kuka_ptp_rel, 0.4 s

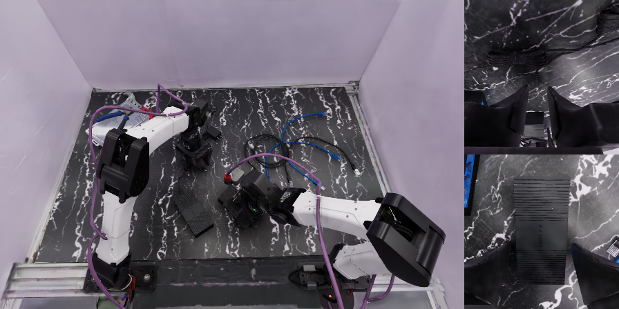R joints 51 80 36 -6 1 2, 200 -57 29, 41 47 -78, 76 -65 0, 85. L joints -26 129 104 -66 -1 -74, 361 86 24, -1 0 -100, 73 -68 -1, 25. Camera -117 -14 843, 53 -1 -84, -2 -100 0

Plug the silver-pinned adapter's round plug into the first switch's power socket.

R: PTP_REL {A1 -0.02, A2 0.38, A3 -0.33, A4 0.74, A5 -0.01, A6 -0.02}
R: GRIP(85.8)
L: PTP_REL {A1 0.00, A2 0.02, A3 -0.25, A4 0.30, A5 0.00, A6 -0.01}
L: GRIP(24.1)
